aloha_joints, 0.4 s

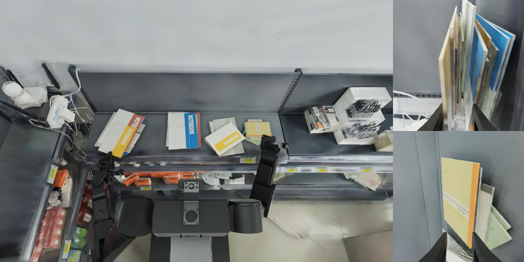R joints -18 23 -19 -108 -81 -74 38, 473 -417 82, 83 0 -56, -56 -1 -83, 26. L joints -17 -29 25 99 -57 -4 27, 377 442 59, 98 -18 -1, -1 1 -100, 29. Camera -149 4 1238, 50 -3 -87, -1 -100 3
[-0.301, -0.511, 0.444, 1.723, -0.998, -0.073, 0.479, 0.29, -0.322, 0.395, -0.334, -1.886, -1.412, -1.287, 0.661, 0.26]

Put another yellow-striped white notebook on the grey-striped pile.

[-0.284, -0.512, 0.446, 1.729, -0.995, -0.081, 0.471, 0.30, -0.322, 0.388, -0.338, -1.884, -1.415, -1.282, 0.667, 0.26]
